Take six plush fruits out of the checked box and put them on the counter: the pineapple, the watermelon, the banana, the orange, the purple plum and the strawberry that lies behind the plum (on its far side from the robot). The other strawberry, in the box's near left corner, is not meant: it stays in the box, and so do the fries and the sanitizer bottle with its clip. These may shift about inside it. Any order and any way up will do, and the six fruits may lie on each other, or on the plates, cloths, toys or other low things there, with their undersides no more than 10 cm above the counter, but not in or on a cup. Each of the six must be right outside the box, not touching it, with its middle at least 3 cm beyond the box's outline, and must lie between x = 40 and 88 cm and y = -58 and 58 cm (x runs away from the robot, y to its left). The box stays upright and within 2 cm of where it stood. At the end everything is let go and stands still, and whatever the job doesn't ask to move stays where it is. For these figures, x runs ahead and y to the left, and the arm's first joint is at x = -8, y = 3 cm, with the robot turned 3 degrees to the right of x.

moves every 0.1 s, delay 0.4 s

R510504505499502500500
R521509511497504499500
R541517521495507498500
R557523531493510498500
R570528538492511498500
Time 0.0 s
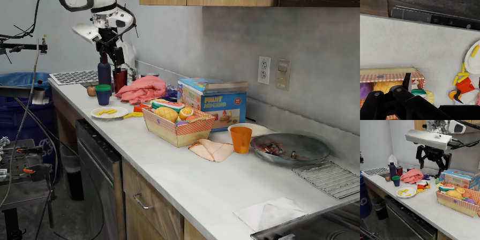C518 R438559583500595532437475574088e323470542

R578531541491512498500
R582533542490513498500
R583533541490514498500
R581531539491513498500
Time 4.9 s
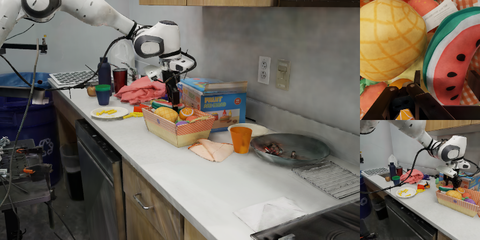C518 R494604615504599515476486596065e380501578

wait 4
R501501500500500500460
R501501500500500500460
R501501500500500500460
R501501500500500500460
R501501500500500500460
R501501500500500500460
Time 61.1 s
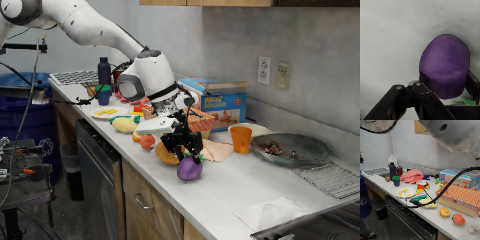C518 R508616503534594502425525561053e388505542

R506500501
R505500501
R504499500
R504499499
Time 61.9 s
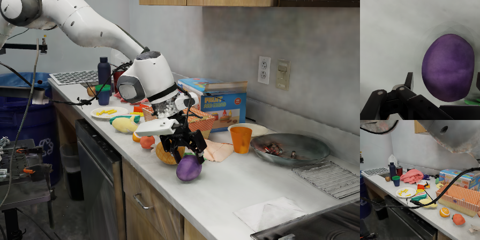C518 R509616502535594502426526561084e389505541

hold
hold
hold
R494488500
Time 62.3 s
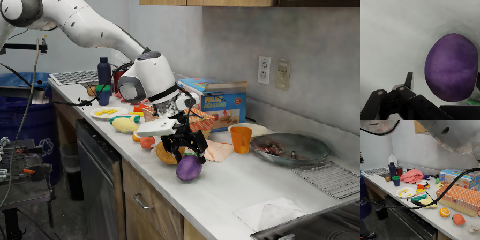C518 R510616502535594502426527561084e389506541

R488476499
R479454498500500501505
R469434498500500501505
R460422500
R453418503500499503500
R454433506500499504500
R457450507500500504500
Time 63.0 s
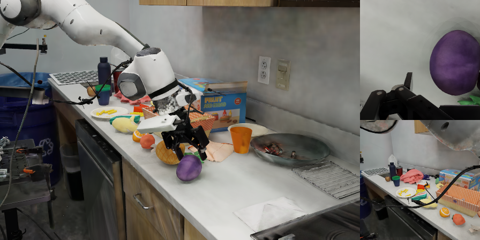C518 R511611501537593502426528562087e387503541

R465474506499501505500
R472491504499501505500
R477501503498502505500
R481504502498502504500
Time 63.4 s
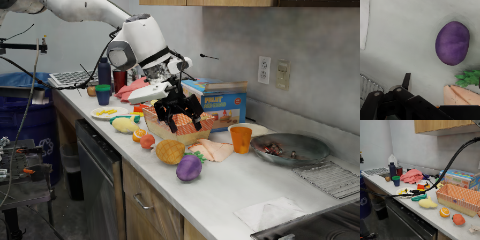C518 R505588500538592503426529561088e378492542

R482502502498502504500
R484500501498501503500
R486498501
R490496501
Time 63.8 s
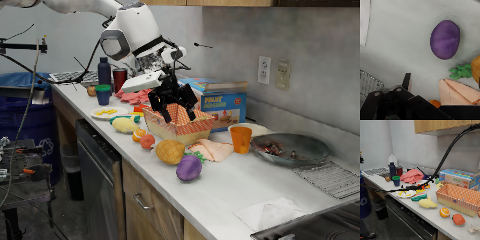C518 R502583501537593504426527561088e373488542

R493497501
R497498501
hold
hold
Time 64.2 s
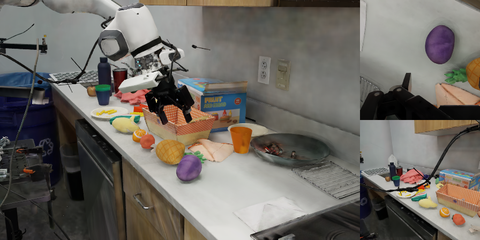C518 R499584501535594502425526561088e372487543

R503501499
R503501499
R503501499
R503501499
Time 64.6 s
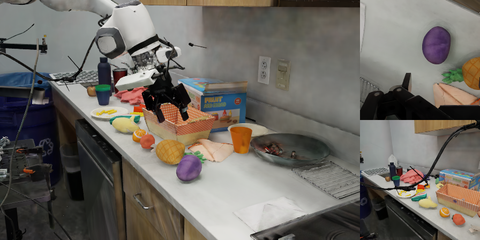C518 R497583501535594502425526561088e370486544

R503501499
R503501499
R503501499
R503501499
R503501499
R503501499
R503501499
R503501499
R503501499
R502500499
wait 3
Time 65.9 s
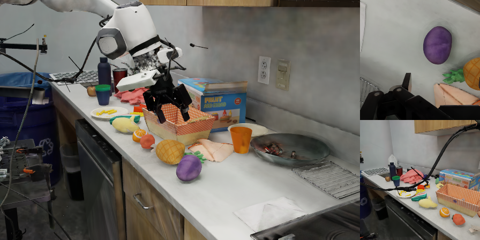C518 R498584501535594502425526561088e371486544

done
